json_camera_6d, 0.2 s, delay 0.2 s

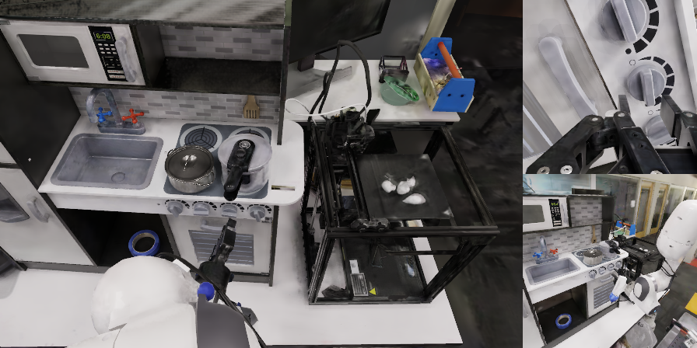R -83 134 922, 21 -75 63, 38 -53 -76, 35. Camera 1249, 1 -64 -77
{"arm": {"position": [-0.083, 0.134, 0.922], "rotation": [-0.900, -0.398, -0.176, 0.383, -0.532, -0.755], "gripper": 0.035}}

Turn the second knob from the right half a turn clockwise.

{"arm": {"position": [-0.087, 0.127, 0.916], "rotation": [-0.975, -0.223, 0.000, 0.142, -0.621, -0.771], "gripper": 0.035}}
